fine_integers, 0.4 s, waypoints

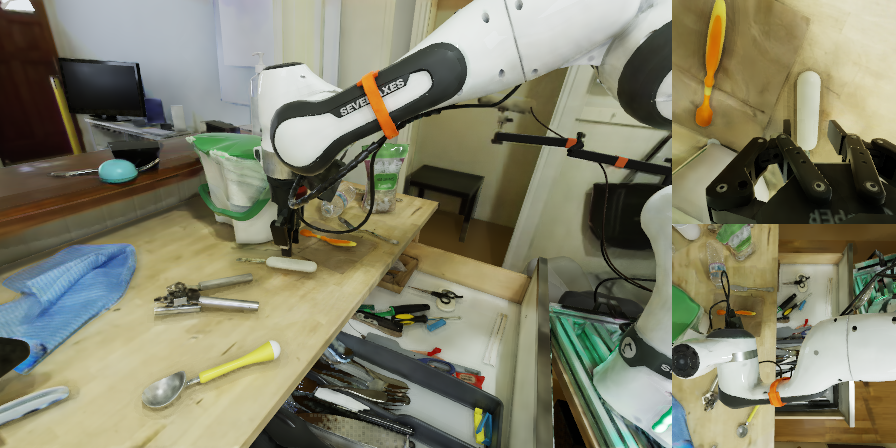R 692 -31 57, 1 -9 -100, -5 99 -9, 47. Camera 470 524 410, 20 -87 -45, -97 -25 5
69171,-3078,5669,-735,31293,-1451,4664

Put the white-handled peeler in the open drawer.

69694,-2774,1411,-1520,31409,-1104,4605
